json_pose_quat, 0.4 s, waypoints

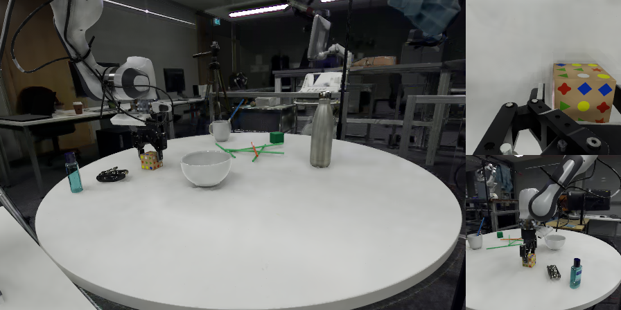R 568 207 32, 0 0 -100, -26 97 0, 74. Camera 65 -584 300, 74 61 -28, 63 -78 -3
{"arm": {"position": [0.568, 0.207, 0.032], "rotation": [0.001, 0.132, -0.991, 0.001], "gripper": 0.074}}

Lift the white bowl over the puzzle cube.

{"arm": {"position": [0.569, 0.192, 0.108], "rotation": [-0.001, 0.133, -0.991, 0.000]}}
